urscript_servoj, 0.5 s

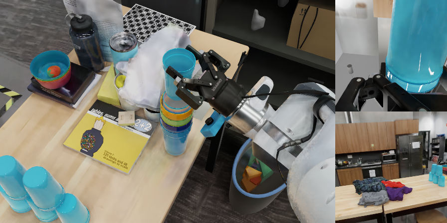R joints -102 25 22 -110 113 94 -141, 645 322 370, 21 91 35, -98 22 0, 74. Camera 145 159 910, 54 20 -82, 35 -94 0
servoj([-1.7744, 0.4426, 0.3792, -1.9252, 1.9746, 1.6422, -2.4643])
rq_move(40)

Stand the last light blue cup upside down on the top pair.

servoj([-1.7785, 0.4140, 0.3797, -1.9525, 1.9815, 1.6507, -2.4576])
rq_move(101)
